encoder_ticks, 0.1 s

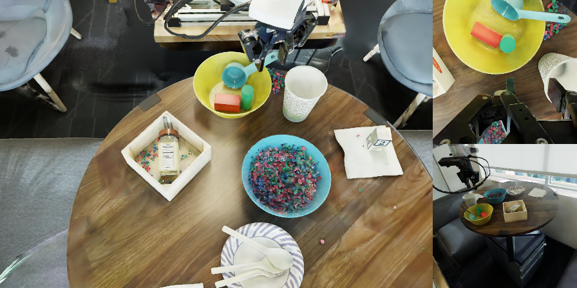R joints 6 -10 -5 -130 -3 120 -19, 489 6 187, -1 -2 -100, -36 93 -2, 44. Camera 938 -98 728, -45 0 -89, 0 100 0
2117,1931,1994,572,2018,3417,1832,44

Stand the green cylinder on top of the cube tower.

2106,1919,1963,505,2022,3477,1712,44
